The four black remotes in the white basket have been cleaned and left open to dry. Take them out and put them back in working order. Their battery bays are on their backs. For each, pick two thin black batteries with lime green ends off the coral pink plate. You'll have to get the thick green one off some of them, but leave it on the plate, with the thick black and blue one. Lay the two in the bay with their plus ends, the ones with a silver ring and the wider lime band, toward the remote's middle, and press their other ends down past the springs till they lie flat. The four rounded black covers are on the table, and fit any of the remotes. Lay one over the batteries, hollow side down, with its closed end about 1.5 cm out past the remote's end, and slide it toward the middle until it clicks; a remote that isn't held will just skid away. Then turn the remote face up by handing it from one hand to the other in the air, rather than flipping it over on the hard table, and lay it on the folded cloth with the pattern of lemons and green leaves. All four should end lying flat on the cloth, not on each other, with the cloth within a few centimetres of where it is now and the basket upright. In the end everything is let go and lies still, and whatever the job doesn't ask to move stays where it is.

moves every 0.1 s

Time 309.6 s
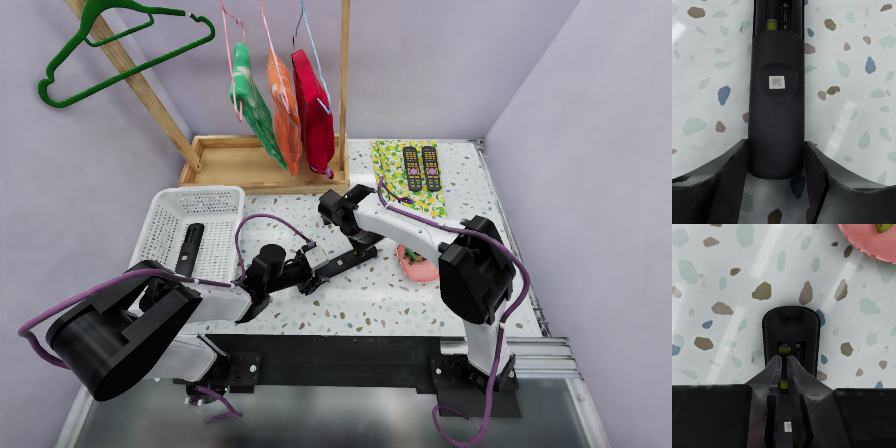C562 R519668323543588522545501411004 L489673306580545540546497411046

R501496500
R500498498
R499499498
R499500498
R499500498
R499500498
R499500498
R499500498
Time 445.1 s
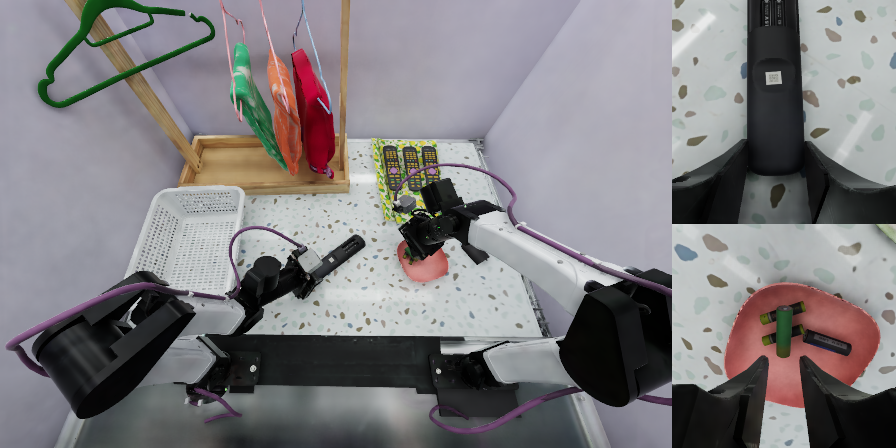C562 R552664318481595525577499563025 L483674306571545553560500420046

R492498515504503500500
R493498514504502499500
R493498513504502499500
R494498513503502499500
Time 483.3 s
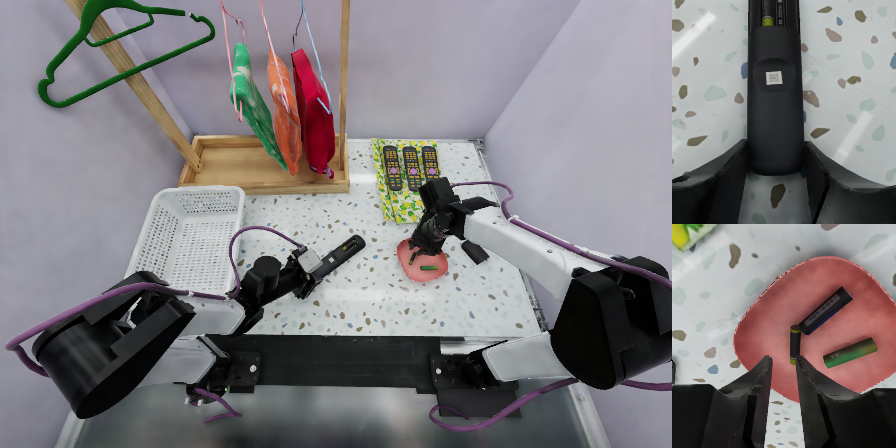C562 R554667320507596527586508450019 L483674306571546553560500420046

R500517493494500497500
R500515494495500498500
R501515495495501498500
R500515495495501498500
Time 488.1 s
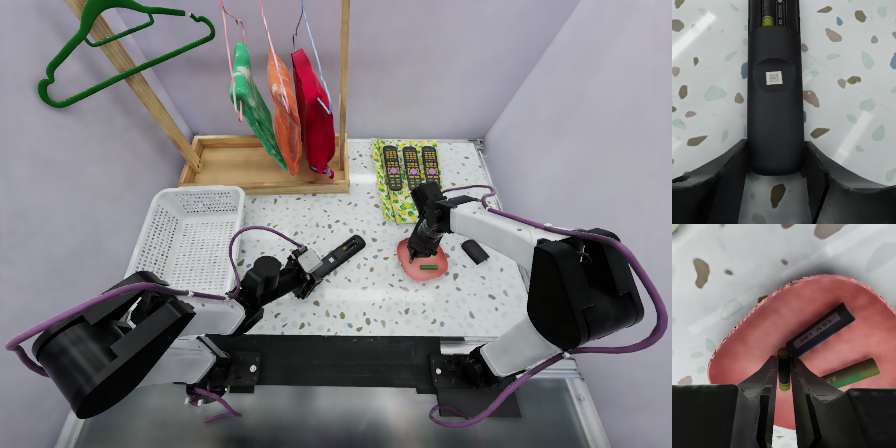C562 R556675320511598517587499450009 L483674306571546553560500420046

R499500498499500501492
R499501497499500500492
R499501497499500500492
R500490497
R500479497
R491463499501503499491
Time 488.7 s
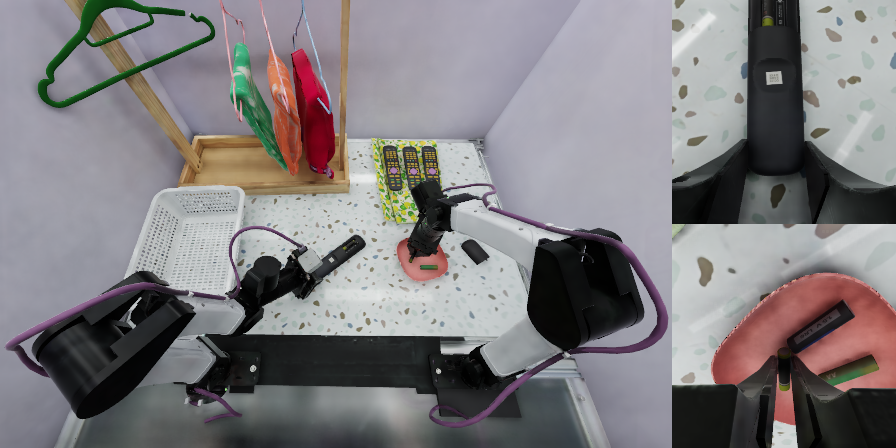C562 R556673321511598516587499450009 L483674306571546553560500420046

R483450501504506498491
R470456501507509496491
R461468499508511495491
R462483496507512493491
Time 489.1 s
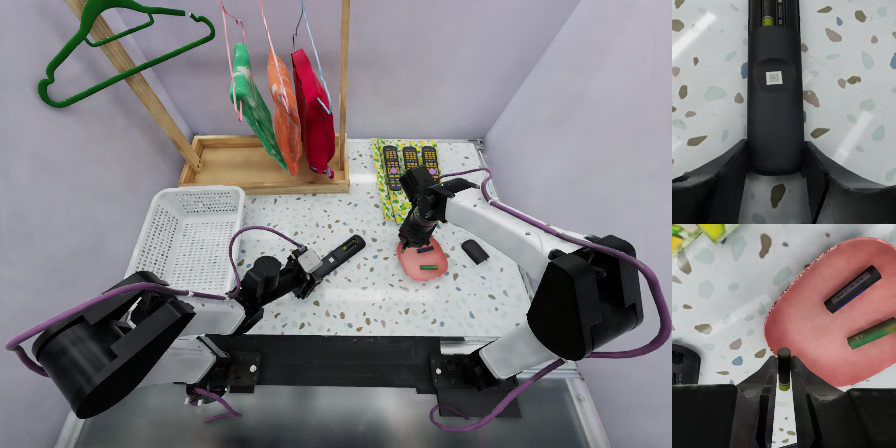C562 R545662323512597522585502447009 L483674306571546553560500420046

R464493497507515492491
R465499501508517492491
R466502503508516492491
R464501504509516492491
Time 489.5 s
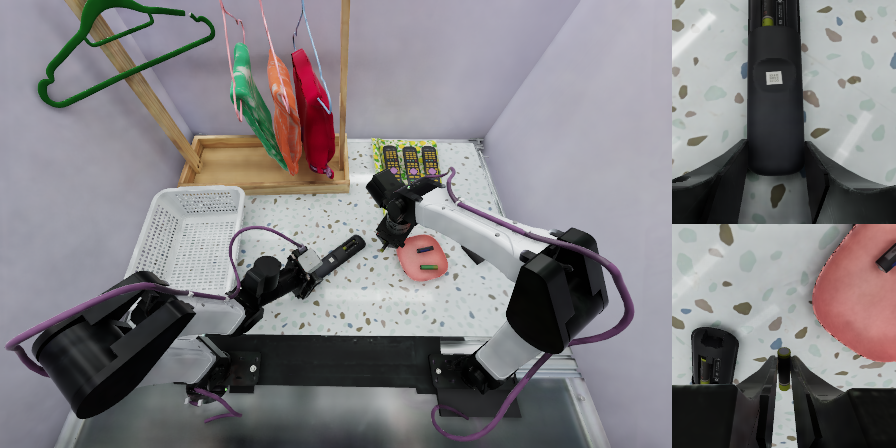C562 R532661323518595525579501439009 L483674306571546553560500420046

R464499505510517492491
R466498505510516492491
R471499503509515492491
R478500502508514492491
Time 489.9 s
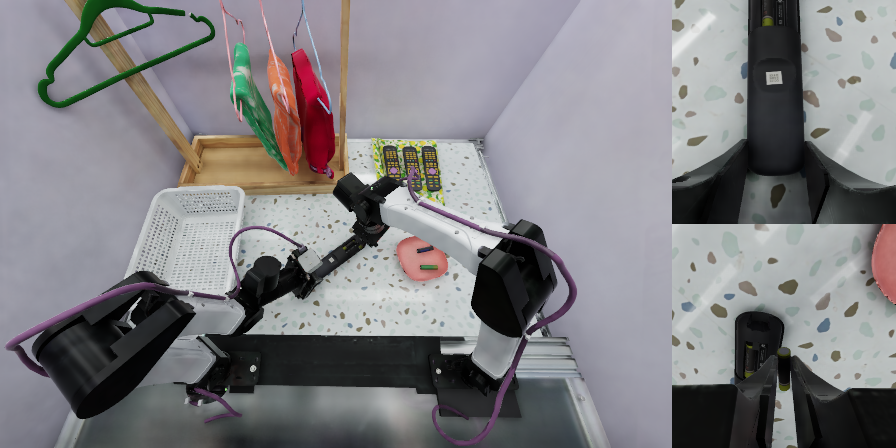C562 R518662326524593529572503431009 L483674306571546553560500420046

R485500501507512492491
R490500500506510492491
R493500499506508493491
R497499499505506493492
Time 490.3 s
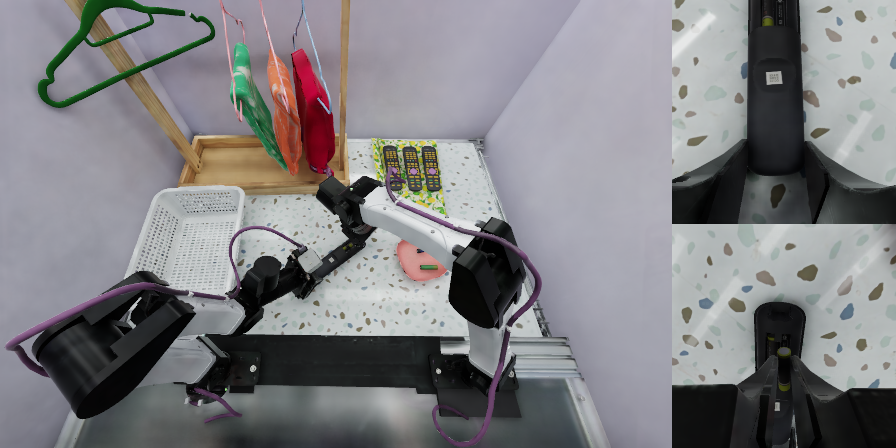C562 R513663327529591530567503426009 L483674306571546553560500420046

R499501499505506494492
R500503499505505494492
R500505499505505494492
R499506498505504494492
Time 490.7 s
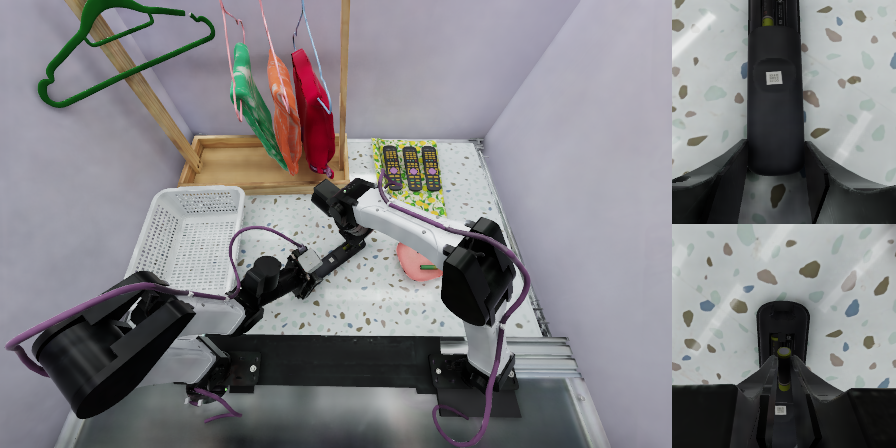C562 R511664327532590530564503423009 L483674306571546553560500420046

R497505499505504494492
R499502499504503495492
R501499500504502496492
R504498499504501496492
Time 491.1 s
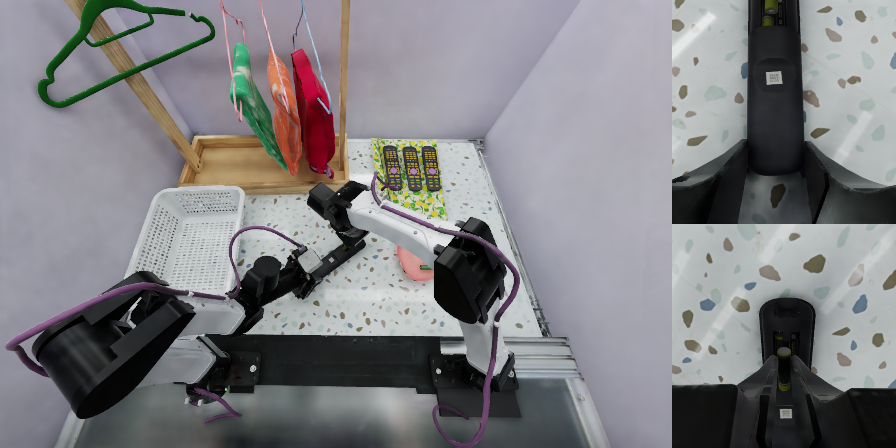C562 R510666327534589531563503422009 L483674306571546553560500420046

R504497499504501496492
R504497499503501495492
R504498499503501496492
R504498498503501496492
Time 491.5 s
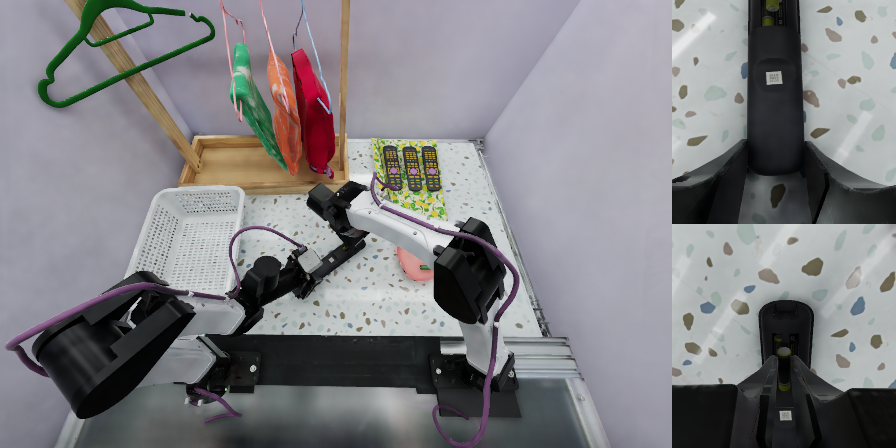C562 R510665327535588532562503422009 L483674306571546553560500420046

R502499498502500497492
R502499498
R502500499
R502501499
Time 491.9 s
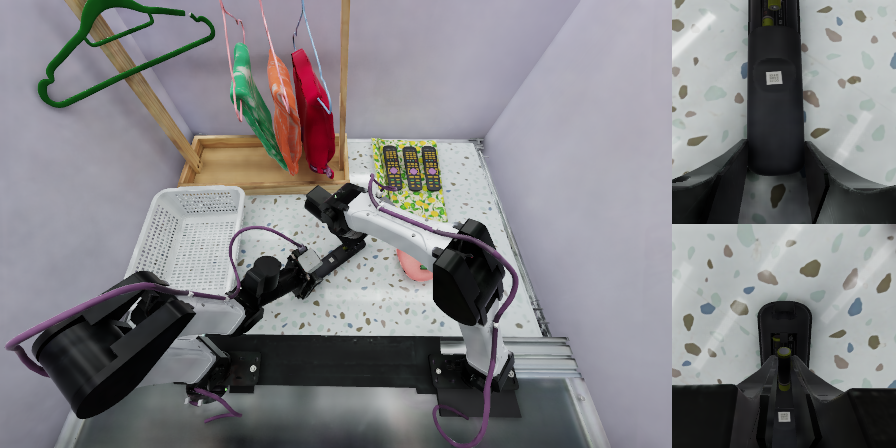C562 R511665327537587533562503422009 L483674306571546553560500420046

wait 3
R501502499501501497491
R501503499503501495492
R501503499503501495491
R499502499502500496491
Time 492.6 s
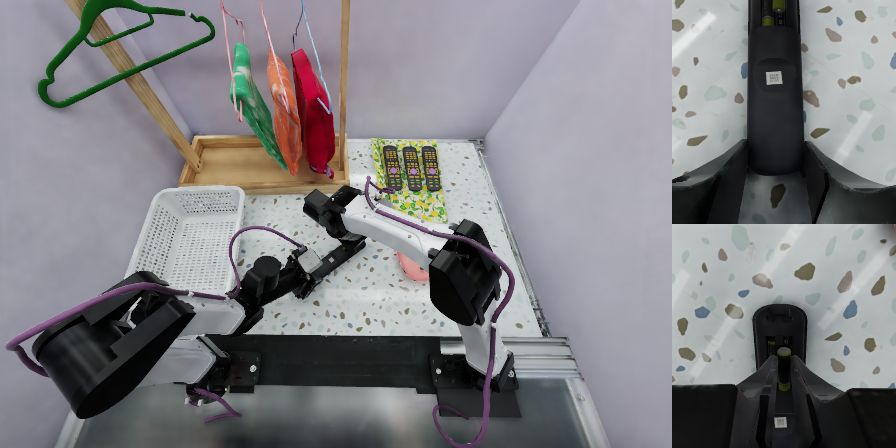C562 R511666326541585534562502421009 L483674306571546553560500420046

hold
R499499502
R498499503
R497499503
